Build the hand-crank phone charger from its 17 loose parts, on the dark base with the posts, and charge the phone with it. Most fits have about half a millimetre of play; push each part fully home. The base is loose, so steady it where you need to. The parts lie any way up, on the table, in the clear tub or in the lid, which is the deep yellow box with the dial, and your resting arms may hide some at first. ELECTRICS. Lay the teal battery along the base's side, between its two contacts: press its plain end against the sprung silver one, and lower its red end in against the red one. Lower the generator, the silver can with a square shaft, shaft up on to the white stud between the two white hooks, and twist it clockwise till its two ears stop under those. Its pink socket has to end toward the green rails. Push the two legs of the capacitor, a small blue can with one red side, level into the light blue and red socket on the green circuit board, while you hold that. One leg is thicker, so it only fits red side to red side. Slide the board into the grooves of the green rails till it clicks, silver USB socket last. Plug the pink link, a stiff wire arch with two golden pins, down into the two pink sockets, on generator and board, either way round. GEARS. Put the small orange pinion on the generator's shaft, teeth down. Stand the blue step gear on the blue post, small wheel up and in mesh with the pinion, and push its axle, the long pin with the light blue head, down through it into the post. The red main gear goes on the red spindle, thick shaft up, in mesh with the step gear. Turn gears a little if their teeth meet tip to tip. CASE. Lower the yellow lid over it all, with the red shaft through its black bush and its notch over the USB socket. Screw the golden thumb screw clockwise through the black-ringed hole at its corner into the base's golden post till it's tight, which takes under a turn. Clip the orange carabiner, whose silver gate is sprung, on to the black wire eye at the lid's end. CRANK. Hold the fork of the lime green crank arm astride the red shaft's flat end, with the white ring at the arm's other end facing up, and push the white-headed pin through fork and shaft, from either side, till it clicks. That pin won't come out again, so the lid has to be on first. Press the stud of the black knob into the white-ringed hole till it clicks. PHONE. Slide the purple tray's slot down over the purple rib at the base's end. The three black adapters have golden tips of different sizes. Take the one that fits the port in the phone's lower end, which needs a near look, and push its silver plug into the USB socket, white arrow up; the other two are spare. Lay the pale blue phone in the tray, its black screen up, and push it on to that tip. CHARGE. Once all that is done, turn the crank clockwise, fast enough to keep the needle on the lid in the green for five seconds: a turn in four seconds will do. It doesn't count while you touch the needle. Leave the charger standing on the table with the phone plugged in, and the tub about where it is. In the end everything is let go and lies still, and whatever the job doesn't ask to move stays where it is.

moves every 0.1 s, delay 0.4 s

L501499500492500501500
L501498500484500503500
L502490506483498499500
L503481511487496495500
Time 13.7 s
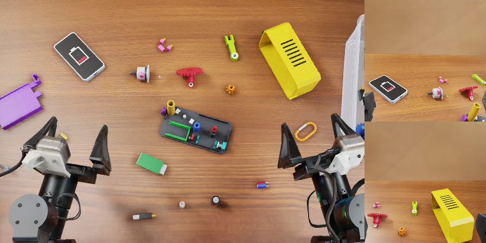C572 R562675308478499598597509522095 L457677308520505598597486481095

L503486516487492490495
L501489518486488487495
L500488520486486485494
L499486521487484484500
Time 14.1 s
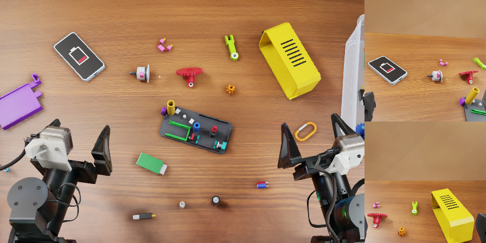C572 R562675308478499598597509522095 L457680308521525595597483484095

L500486521487484483495
L501487521487484483500
L502487522487485482495
L503486522487485482500
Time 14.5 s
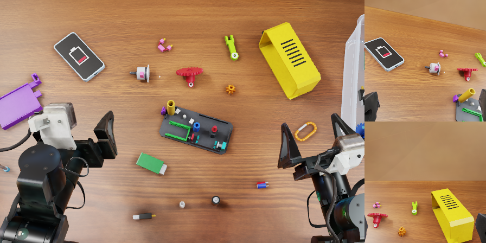C572 R562675308478499598597509522095 L460681313517542589596471496087

L504486522488485482495
L503486523488485482500
L504487523488485482500
L506487523488486482500
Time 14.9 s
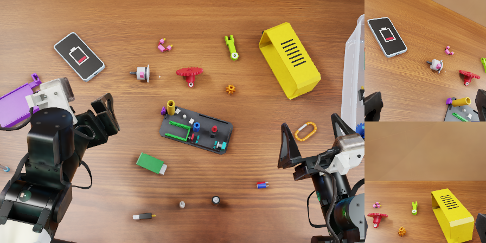C572 R562675308478499598597509522095 L460681319511558580590459517081

L507488523487486482494
L507488523487487481494
L508488524487487481494
L508489523487487481500
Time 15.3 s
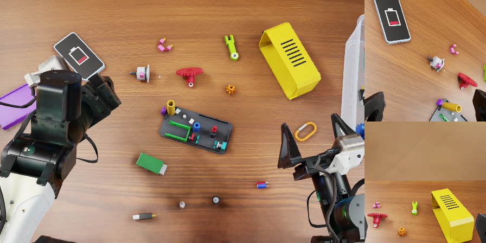C572 R562675308478499598597509522095 L461682325510572569579453539077

L510489523487487481495
L510490523487487481500
L510490524487487481495
L510491523486487481500
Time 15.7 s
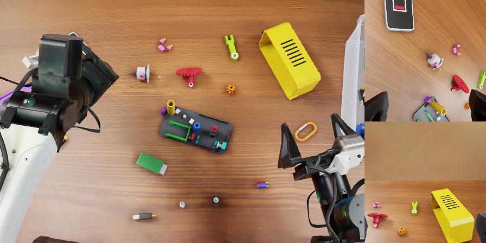C572 R562675308478499598597509522095 L462682331512583555565452558069

L510492523486487482500
L510493522486487482500
L510494522486487482494
L509495521485487481494
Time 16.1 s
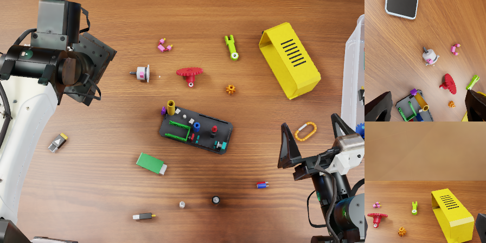C572 R562675308478499598597509522095 L464682336519589540549456575063

L509496520485487481494
L509497519485487482500
L510499517485487482495
L510500516485487482500
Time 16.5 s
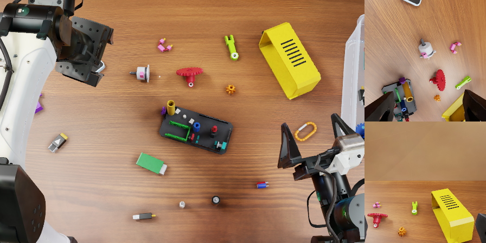C572 R562675308478499598597509522095 L466682342529592526532465588058

L510508519486488484500
L510515522487489486500
L510526516489492490500
L509534509491495494500
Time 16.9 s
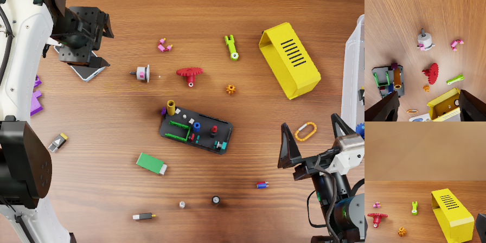C572 R562675308478499598597509522095 L468683346540591513516479596051

L508537504493497496500
L506532501494498497500
L505535498494499498500
L505534500495499498500
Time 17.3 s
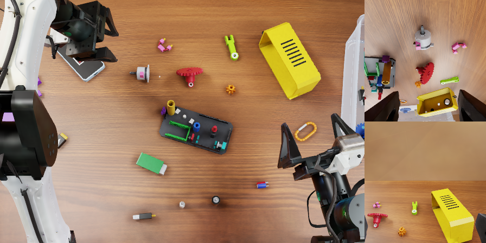C572 R562675308478499598597509522095 L470690351549587504506492599050

L505533499495499499500
L505530498495499499500
L505525498496499499500
L505521499497499499500
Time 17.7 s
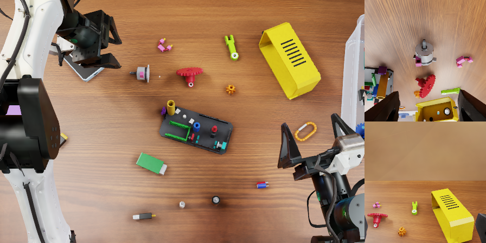C572 R562675308478499598597509522095 L470700352549587502505496600050

L507518499497499499500
L508516499
L510515500
L510515500498499499500
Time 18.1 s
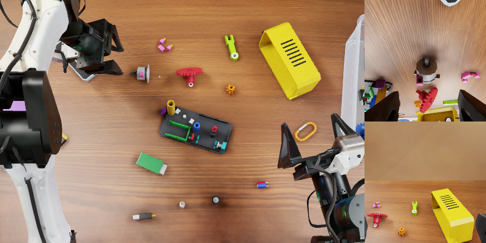C572 R562675308478499598597509522095 L470708352549587500504498600050

L510515500
L509514499498499499500
L507511499
L505509498
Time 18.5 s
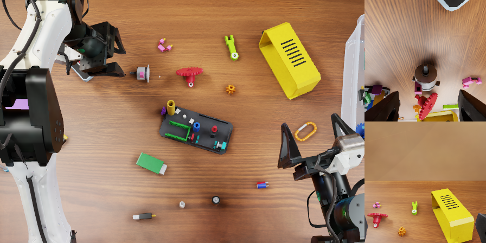C572 R562675308478499598597509522095 L471711352549587500504498600050

L505507498
L505507498
L505507499
L504506499
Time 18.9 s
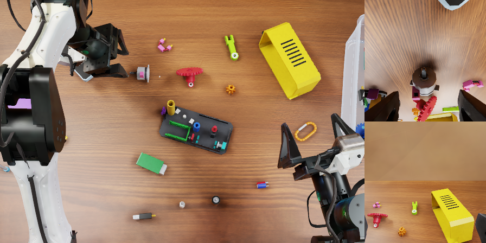C572 R562675308478499598597509522095 L472713353549587500504498600050

L503504499
L502501499
hold
hold
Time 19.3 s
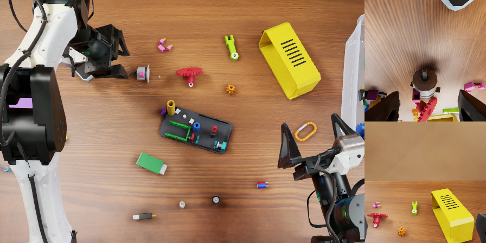C572 R562675308478499598597509522095 L473715352549587499503499600050

hold
hold
hold
hold
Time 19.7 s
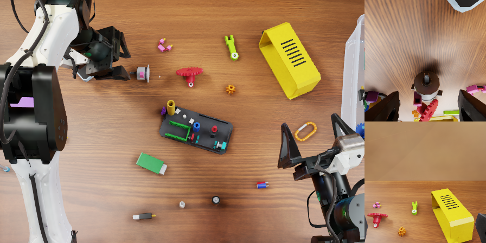C572 R562675308478499598597509522095 L473715352550587499503500600050

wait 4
L508501500502501499500
L515502500503501498500
L513500498
L510501498
L505503500
L502502500
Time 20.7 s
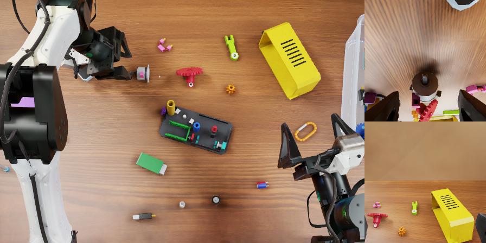C572 R562675308478499598597509522095 L475717352550586500504498600050

L503502500
L504502501
L505503501
L504504500
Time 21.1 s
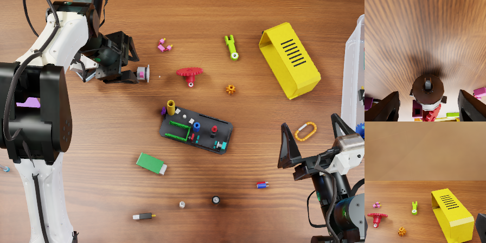C572 R562675308478499598597509522095 L478720352551586500504498600050

L504506500
L504508500
L503507499
L501506498
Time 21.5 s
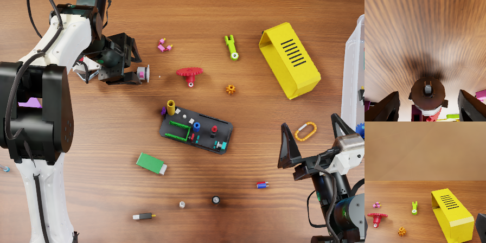C572 R562675308478499598597509522095 L480721352551586501504497600050

L499504498
L499503499
L499503499
L499503499
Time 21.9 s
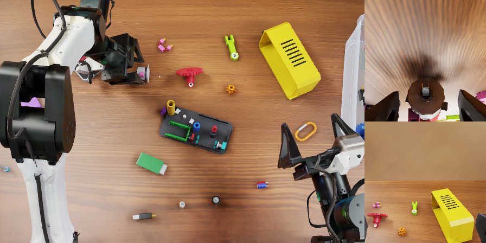C572 R562675308478499598597509522095 L481722352552586501504496600050

L499503499
L499503500
hold
hold
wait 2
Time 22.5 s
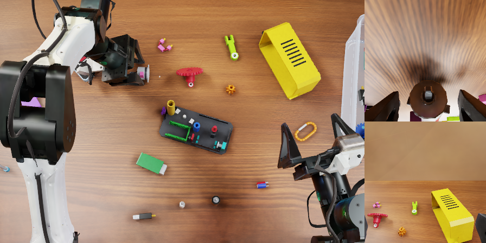C572 R562675308478499598597509522095 L481722352552586501504497600050

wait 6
L500499501500500500460
L500499501500500500460
L500499501500500500471
L500499501500500500471
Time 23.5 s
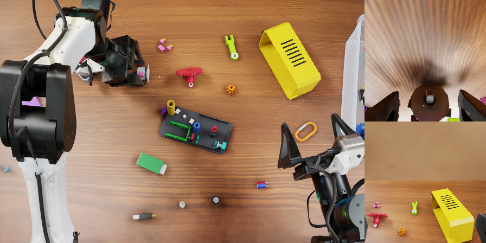C572 R562675308478499598597509522095 L481723351552586500504497600050

L500499501500500500471
hold
hold
hold
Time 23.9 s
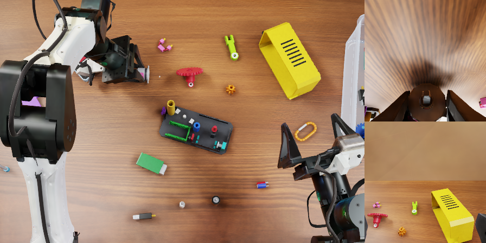C572 R562675308478499598597509522095 L481723351552586500504498600029

hold
hold
hold
L500486500503502502490
L500474499505504503490
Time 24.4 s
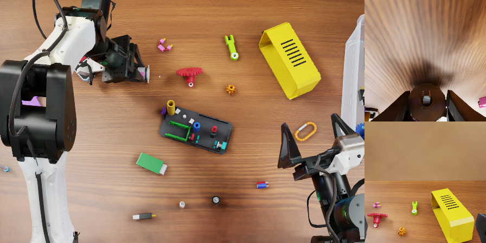C572 R562675308478499598597509522095 L481723352552586500504497600030

L499478497510509507490
L499481498516513509490
L500484496519517511490
L499488495520518512490
L497491496520519513490
L496490496520519514490
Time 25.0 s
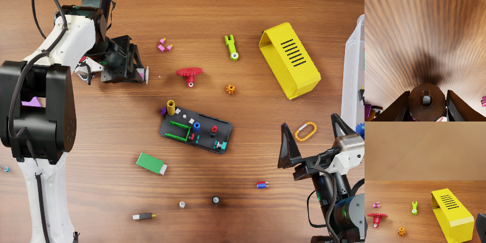C572 R562675308478499598597509522095 L480722351549587500507497600030

L496489497521519514490
L496489497521519514490
L496489496521519514490
L495490496520519514490
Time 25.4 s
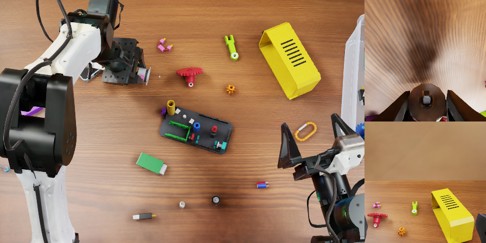C572 R562675308478499598597509522095 L481721350541591508524481595030

L496490496520519515490
L496489497520519515490
L496489496520519515490
L495489496520519515490
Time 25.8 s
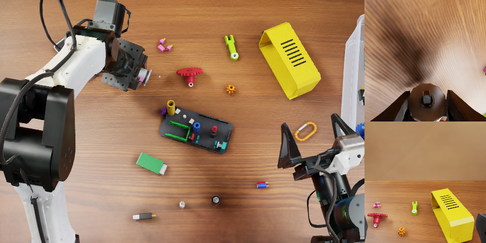C572 R562675308478499598597509522095 L481720350534592520542467584030

L495490496520519515490
L495490496520519515490
L496489496520519516490
L496489495520519516490
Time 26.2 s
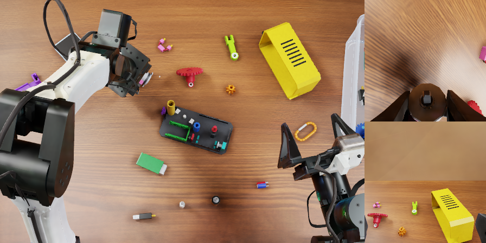C572 R562675308478499598597509522095 L481720350529591531560458568030

L496489496520519516490
L496490495520518516490
L496490495520518516490
L496490494519518516490
